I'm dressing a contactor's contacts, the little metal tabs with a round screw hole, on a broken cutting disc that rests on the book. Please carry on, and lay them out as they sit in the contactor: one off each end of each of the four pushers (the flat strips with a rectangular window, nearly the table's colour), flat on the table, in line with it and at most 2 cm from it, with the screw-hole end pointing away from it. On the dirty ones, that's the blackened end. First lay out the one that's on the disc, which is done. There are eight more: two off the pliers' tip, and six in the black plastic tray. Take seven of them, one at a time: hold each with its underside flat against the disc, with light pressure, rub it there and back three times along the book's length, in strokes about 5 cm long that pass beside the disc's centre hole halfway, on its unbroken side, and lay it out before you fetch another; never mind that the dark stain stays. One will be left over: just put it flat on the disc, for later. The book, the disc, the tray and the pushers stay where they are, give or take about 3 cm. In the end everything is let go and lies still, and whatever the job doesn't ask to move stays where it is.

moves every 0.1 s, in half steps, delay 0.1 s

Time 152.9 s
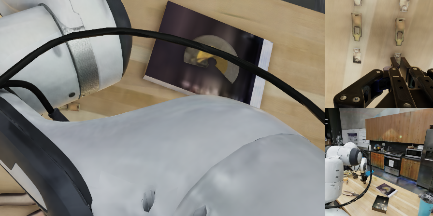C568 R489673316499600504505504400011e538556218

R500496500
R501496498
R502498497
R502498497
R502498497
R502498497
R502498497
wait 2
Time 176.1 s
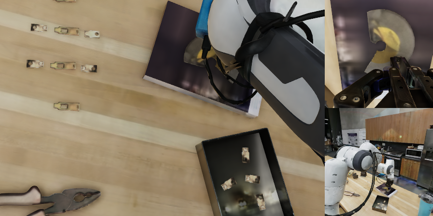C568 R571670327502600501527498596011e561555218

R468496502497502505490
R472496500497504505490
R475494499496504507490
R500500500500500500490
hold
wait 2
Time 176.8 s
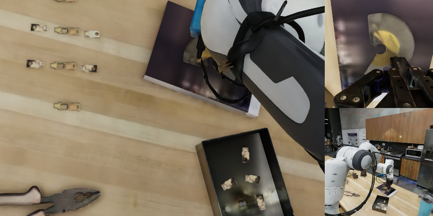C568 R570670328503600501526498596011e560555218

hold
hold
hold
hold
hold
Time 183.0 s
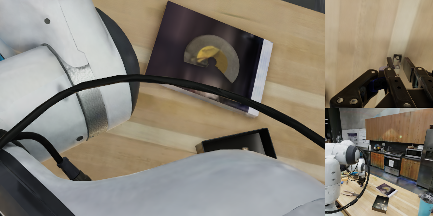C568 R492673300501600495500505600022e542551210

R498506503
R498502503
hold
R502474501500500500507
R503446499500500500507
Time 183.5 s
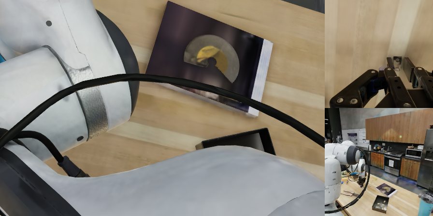C568 R492675300500600496501504600022e542551210

R536414486500494500507
R567386473500490500500
R616396450498484499500
R653420430498480499500
R675454413498476499500
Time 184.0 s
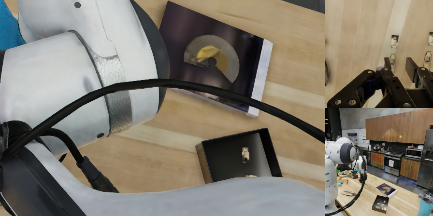C568 R501663300501600496495504600029e542548202

R681478403497472501500
R678486401496470502500
R671488404498468503500
R665486410500468504500
R663486413501466505500
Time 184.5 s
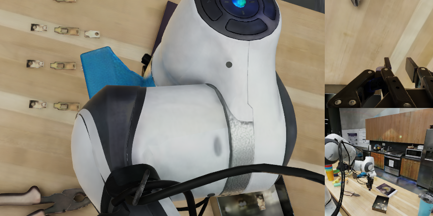C568 R537661287503600494476506597029e543544183

R658490417501468505500
R656496421502468504500
R618520438503472502500
R583540454503474499500
R540548472503480499500
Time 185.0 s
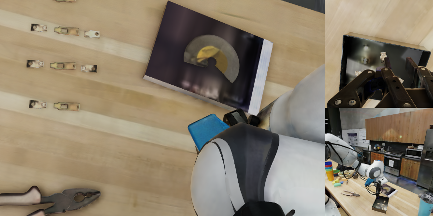C568 R566663274502600494458506591029e544544173

R514548485501484498500
R504536493501488498500
R503528499500492500500
R502518501
R501512503
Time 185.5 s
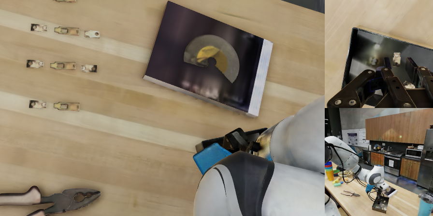C568 R569671271503600496452505587029e545544174

R501506503
hold
hold
hold
hold
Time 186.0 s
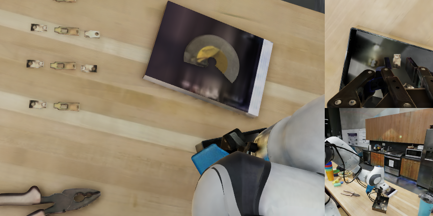C568 R569672271503600495451505587029e546544176

R502502501
R500508500
R500514500
R500518500
R501520498
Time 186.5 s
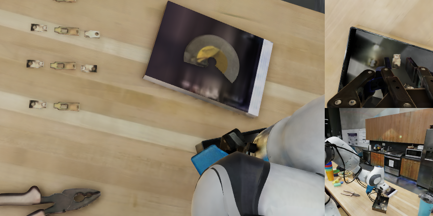C568 R569673272503600496450505587029e546544176

R501520498
R501518498
R501520498
R501522498
R501522498
R501522498498500499492
R501522498498500499492
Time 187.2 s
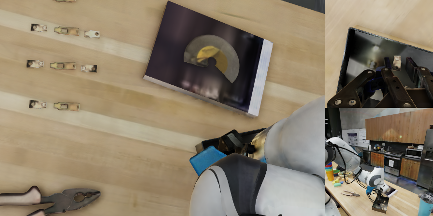C568 R569674272502600496450505586029e546544177

R501522498498500499485
R502524492497502501493
R502524492497502501491
R503524488
R503524488
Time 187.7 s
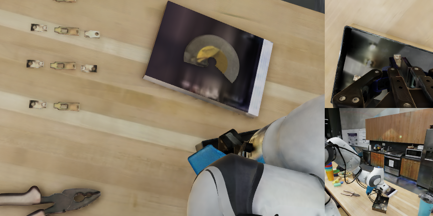C568 R569674273503600497449504586013e546544177

R504524486
R504524486496502500487
R504524486496502500487
R504524486496502500488
R504524486495502501490
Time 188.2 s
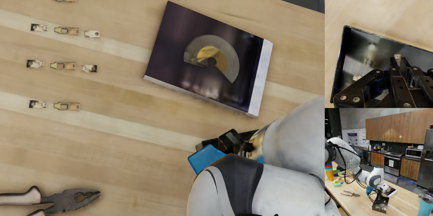C568 R569674273503600498449503586011e546544177

R504524486495502501490
R504524486495502501490
R504524486495502501490
R504524486495502501490
R504524486495502501490
R504524486495502501490
R504524486495502501490
R504524486495502501490
R504524486495502501490
R500500500500500500490
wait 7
R500480500500502500490
R500462500500504500490
R499424525500520500490
R497388547502534501490
R495396599501556503490
R492420642502570504490
R488456672500580504490
R488490693498586508490
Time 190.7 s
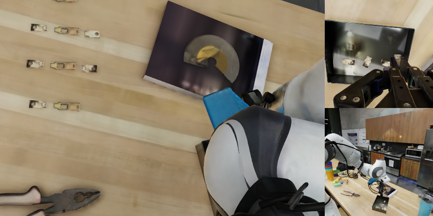C568 R569659287504600502472500596011e546544180

R491514699495582509490
R497524701493578508490
R499534667493562508490
R499538634494550506490
R497538584493532503490
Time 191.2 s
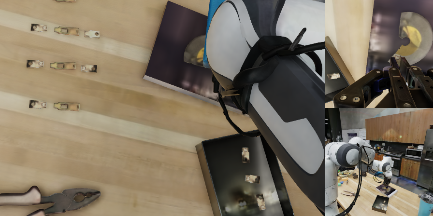C568 R568661319501600503517497598011e554549206

R493534547495518501490
R490522520495510501490
R489512510496508500490
R490506506498506499490
R491506507498506499490
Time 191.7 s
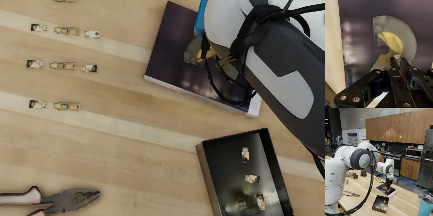C568 R568668326500600501526500597011e558554217

R491506507
R491510507
R490510508
R490510508
R493508508
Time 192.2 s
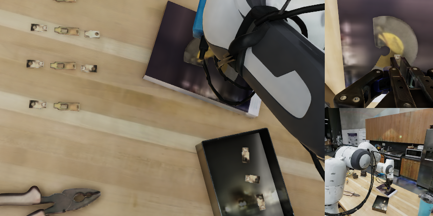C568 R568669326500600500526500597011e558555217

R494508506
R500508504
R505510503
R512510500
R520510498
R521508496
R521508496
R515508495
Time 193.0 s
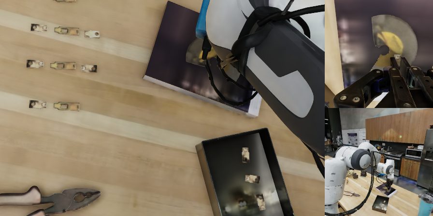C568 R570669326500600501527499596011e558555218

R509508496
R507508497
R504508498
R504508498
R504508498
R504508498
R504508498
R508510495497548501490
R510510494497594501490
R511510493499632502490
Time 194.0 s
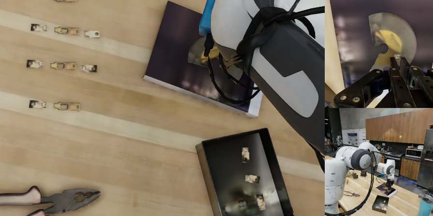C568 R572669326500600501538499592011e559555218

R507510492499648502490
R497510493498608503490
R491510495498564503490
R480510502497480505490
R472510509497420505490
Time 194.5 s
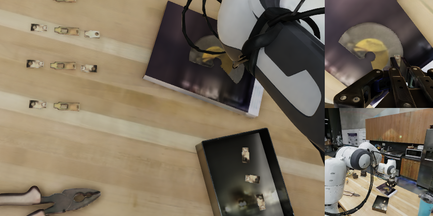C568 R575670326502600501586498551011e558555218

R471510510497416505490
R460510513497394505490
R450510517497372505490
R442510519495352504490
R450510517496386502490
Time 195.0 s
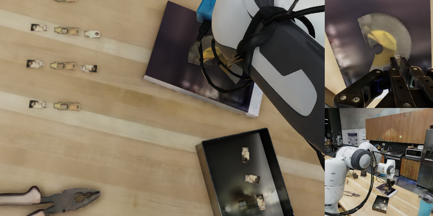C568 R572670327501600501538499592011e558555218

R447510519496382502490
R446510517496368502490
R442510515496352502490
R452510511496386502490e496508514
R455510508496380502490e497508512
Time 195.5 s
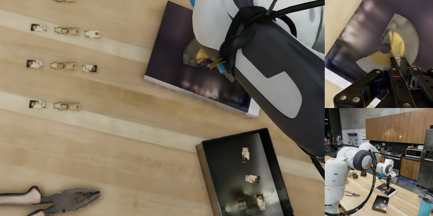C568 R565670329502600501456500590011e559556219

R455510508496372502490
R458510508496396502490
R464510506498436503490
R473510507498470503490
R478510506498486503490
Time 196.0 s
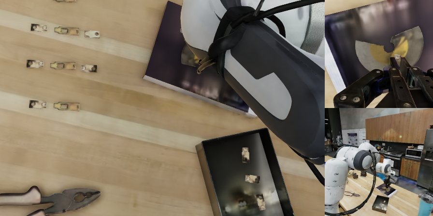C568 R561670329502600501412501548011e559556219

R481510505498492503490
R481510505498496503490
R481510505
R481510505
R481510505
R474508501498446503490
R468508499498404503490
